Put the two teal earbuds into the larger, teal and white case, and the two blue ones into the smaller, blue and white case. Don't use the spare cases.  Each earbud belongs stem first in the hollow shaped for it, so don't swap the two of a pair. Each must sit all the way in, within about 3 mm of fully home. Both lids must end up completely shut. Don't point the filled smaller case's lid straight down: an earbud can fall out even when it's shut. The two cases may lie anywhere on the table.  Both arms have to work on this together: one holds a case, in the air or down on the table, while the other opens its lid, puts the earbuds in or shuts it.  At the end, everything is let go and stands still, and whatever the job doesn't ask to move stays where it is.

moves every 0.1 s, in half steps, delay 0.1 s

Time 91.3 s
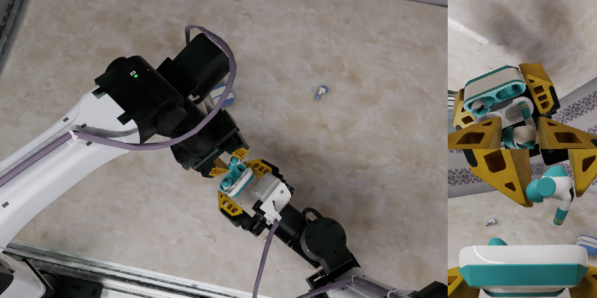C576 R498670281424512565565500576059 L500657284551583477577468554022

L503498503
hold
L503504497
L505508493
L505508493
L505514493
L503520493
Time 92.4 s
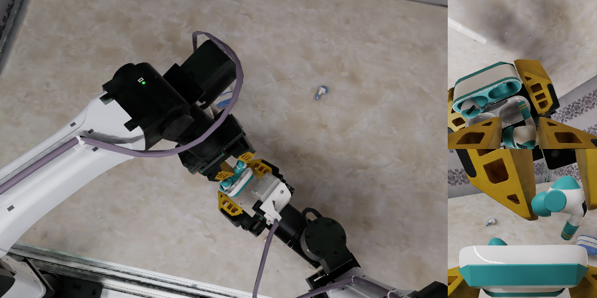C576 R498670281424512565565500576059 L503657282552583477577467554022

L495518497
L493514497
L493514497
L493514497
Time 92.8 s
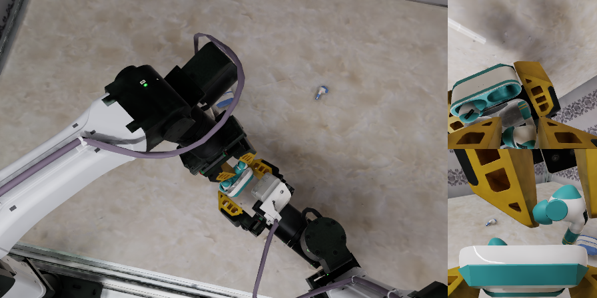C576 R498670281425512565565500576059 L503658282552582478577466554022

L493514497
L493510497
L496504501
hold
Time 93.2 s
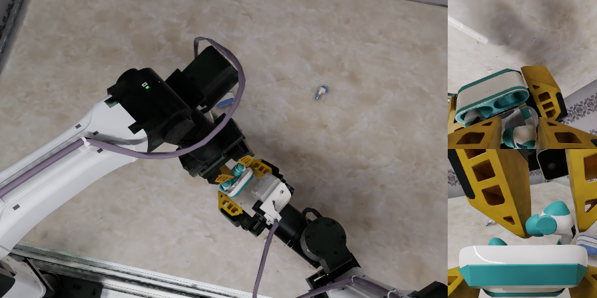C576 R498670281425512565565500576059 L502660282551583477577468555022

L498496502
L498496500
L496498501
L496496501
L497496503
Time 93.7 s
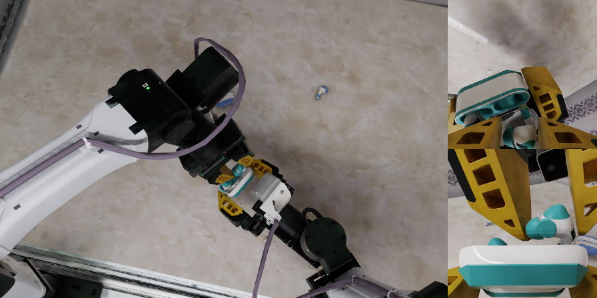C576 R498670281425512565565500576059 L503661282551583477577468554022

L498494502
L498494502
L498494500
L498498500
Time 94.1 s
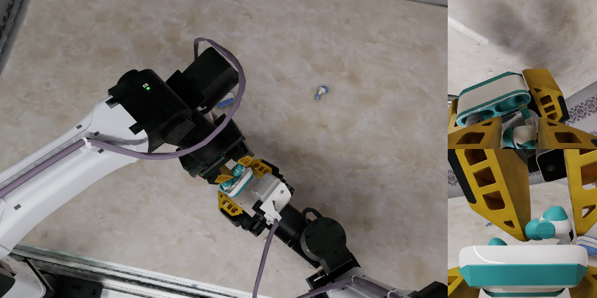C576 R498670281425512565565500576059 L502661282551583477577468554022

L498502500
L498508500
L498514502
L499512504
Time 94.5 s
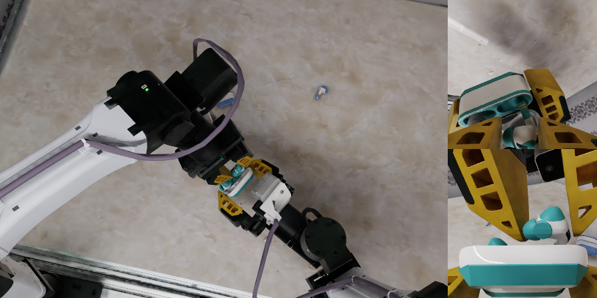C576 R498670281425512565565500576059 L502661282551583477577468554022

L499510504
L501506504
L499504504
L501502504
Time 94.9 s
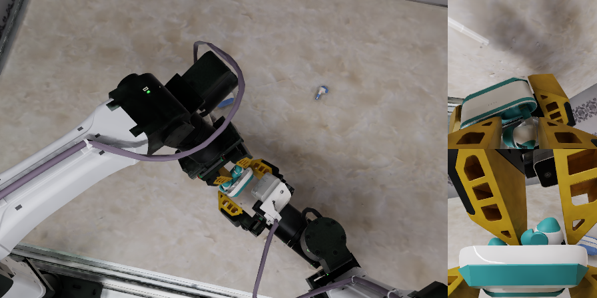C576 R498670281425512565565500576059 L502663282550583477578468554022

L501502504
L499502504
hold
hold
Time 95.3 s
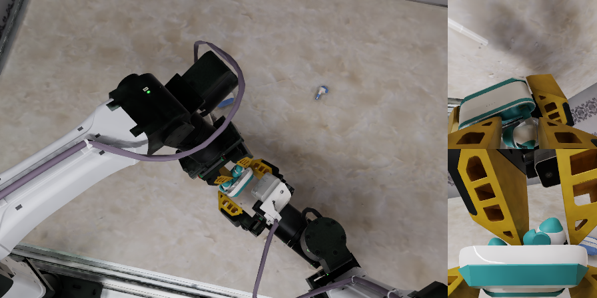C576 R498670281425512565565500576059 L502663282551583478577467554022

hold
hold
L500500500498500500514
L500500500498500500506
hold
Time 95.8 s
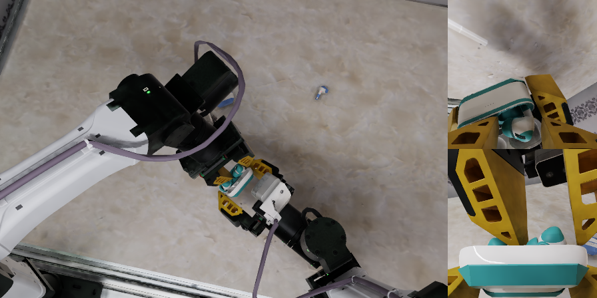C576 R498670281425512565565500576059 L502663282551583478577467554029

hold
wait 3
L500498500
L498496500
L497488503
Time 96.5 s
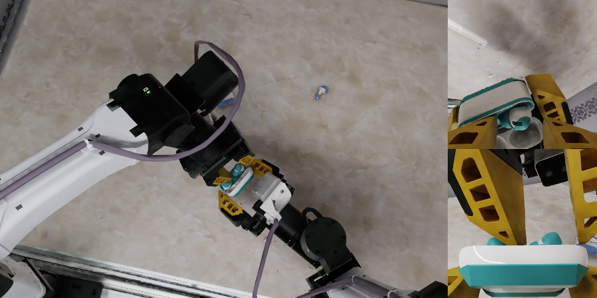C576 R498670281425512565565500576059 L502663282551583478577467554029

L493482504
L489476505
L487472505
L486470503
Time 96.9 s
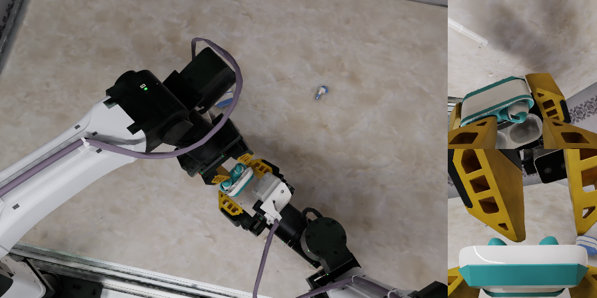C576 R498670281425511565565500576059 L501661283551583478577468555029

L488466503502504498500
L490468500497502497500
L489470498493500497500
L492476492479494498500
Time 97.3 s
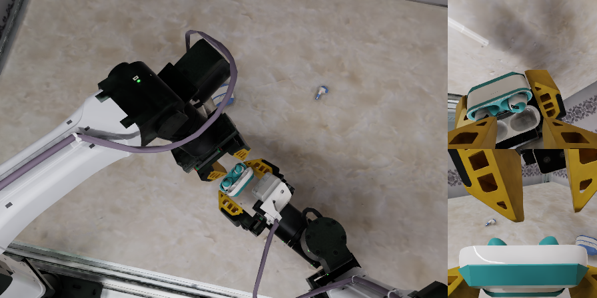C576 R498670281425511565565500576059 L500659284550584478577469556029

L495482487467490499500
L500492482455486500500
L502506479445482502500
L503516477442482505500
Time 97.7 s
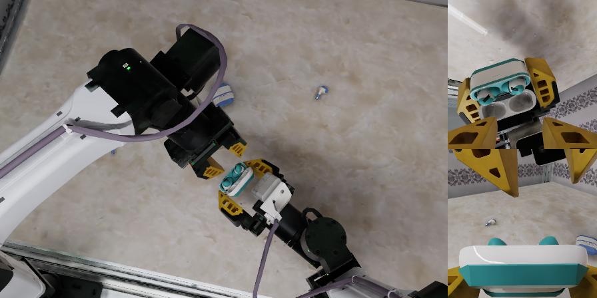C576 R498670281425511565565500576059 L499655283553580472574473562029

L503514477440480505500
L503506479449484503500
L504502483458486503500
L503500485470490503500
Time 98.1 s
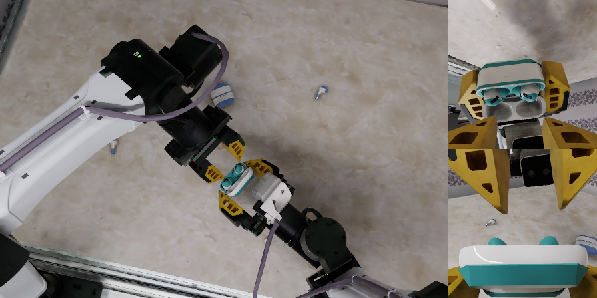C576 R498670281425511565565500576059 L499657282554574459569489571029

L504500489478492501500
L502502491482494502500
L502504491484496502500
L501504494484496503500
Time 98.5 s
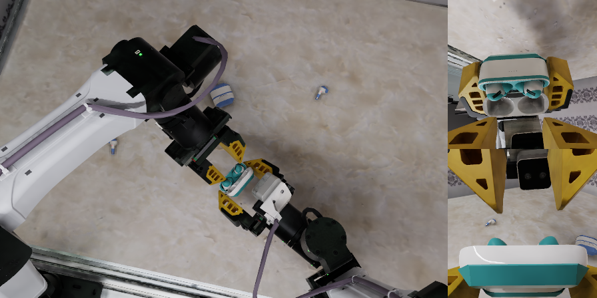C576 R498670281425511565565500576059 L499657281555571456568493573029

L501504494488496503500
L499504496492498502500
hold
hold
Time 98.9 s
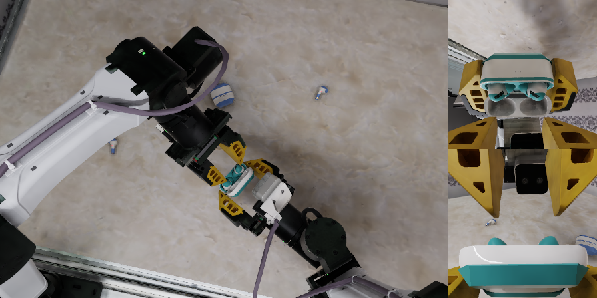C576 R498670281425511565565500576059 L499657280555569453567497575029

hold
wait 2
L503500497
L507496494503500503500
L513490487506500507500
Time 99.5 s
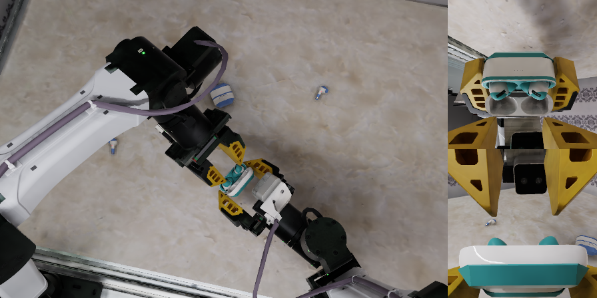C576 R498670281425511565565500576059 L499657280555569453566498575029

L522484481508500510500
L527480475513500511500
L529482473515502513500
L523490476513500513500
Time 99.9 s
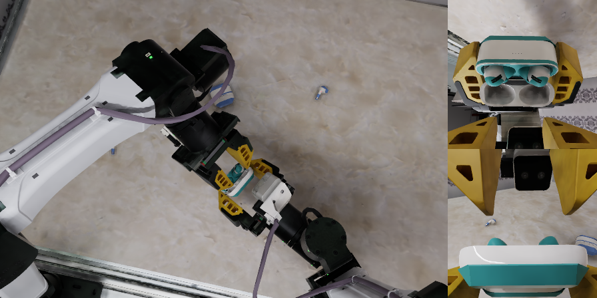C576 R498670281425511565565500576059 L503655277553570453566500575029

L522494481514498509500
L515504486512498508500
L514508491513500503500
L512512499515500501500
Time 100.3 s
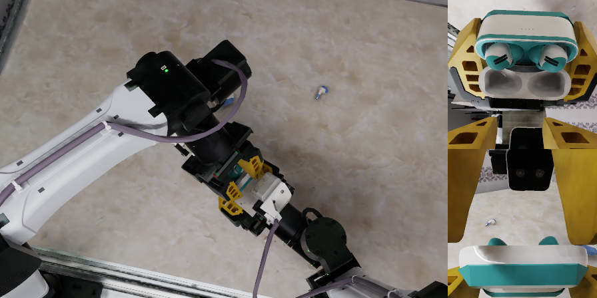C576 R498670281425511565565500576059 L505655274550573453566503575029

L511518502514500499500
L507516503514500499500
L507516503514502499500
L509514502514502499500
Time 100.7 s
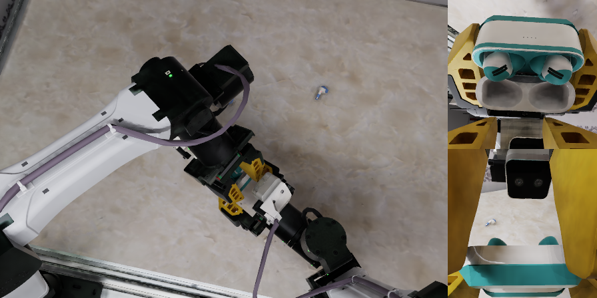C576 R498670281425511565565500576059 L506657273550573454565504576029

L509514502514502499500
L506516501514504499500
L507512503514504499500
L507510503514504499500
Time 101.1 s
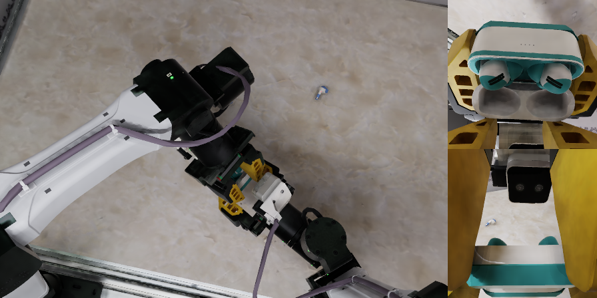C576 R498670281425511565565500576059 L506658273550573454565504576029

L507508503514504499500
L506508501514504499500
L506508501514504499500
L506508501514504499500
L504506501512502497500
L503500503510502498500
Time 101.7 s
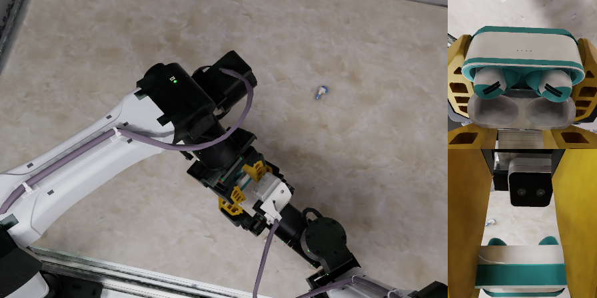C576 R498670281425511565565500576059 L507660273549575455566502575029

L501494504507500496500
L499490504506500499500
L498490502
L498492502
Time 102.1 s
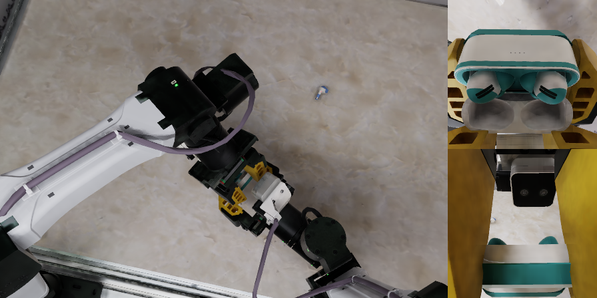C576 R498670281425512565565500576059 L507660273549576457566500575029

L500492500
L500494500
L500494500
L500494500
